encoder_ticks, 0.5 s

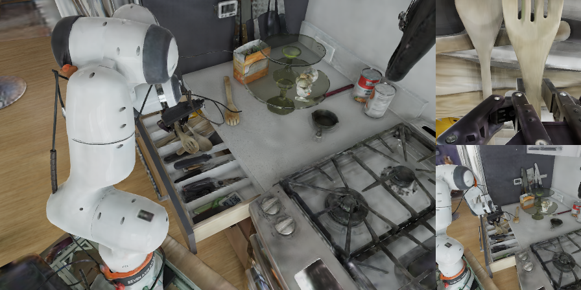R joints 21 21 10 -130 -25 152 -18, 462 279 -83, 9 -9 -99, -94 33 -12, 23. Camera -89 -359 779, 52 41 -75, 62 -78 0
2292,2289,2167,567,1764,3781,1842,23

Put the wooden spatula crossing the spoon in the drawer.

2306,2315,2150,574,1737,3806,1863,37
